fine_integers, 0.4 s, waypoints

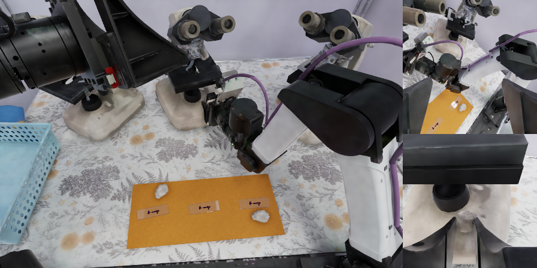R 450 -42 83, 93 37 -2, 36 -93 -7, 23. L 217 42 398, 59 -80 -10, -67 -56 49, 87. Camera -47 -2 571, 61 -2 -79, -5 -100 -1
44954,-4181,8273,-20188,-3070,-19579,2282,21676,4157,39770,17977,-3855,12459,8720

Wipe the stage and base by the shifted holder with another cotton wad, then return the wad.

44221,-1749,7385,-20383,-3089,-19508,0,21680,4159,39797,17970,-3856,12469,8740
